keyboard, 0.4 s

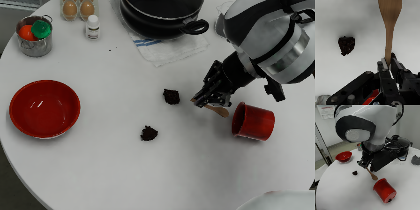R 213 752 551, -46 89 -5, 2 -4 -100, 9. Camera 862, 12 81 57, 99 -15 0

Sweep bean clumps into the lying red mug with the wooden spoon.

> a31 f20 w10 k3 e30 l6 x9
